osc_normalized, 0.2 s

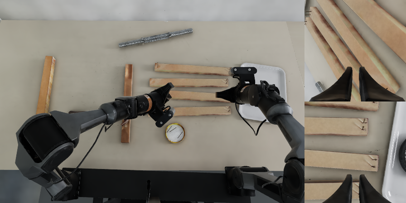R 294 -305 109, 37 -1 -93, -1 -100 1, 9. L 291 -58 96, 40 -59 -71, -38 59 -71, 9. Camera 1 4 851, 34 -1 -94, -2 -100 0

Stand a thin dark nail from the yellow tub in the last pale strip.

[0.002, -0.002, -0.001, -0.003, -0.003, 0.003, 0.85, -0.095, -0.032, -0.012, 0.139, -0.113, -0.159, 0.85]
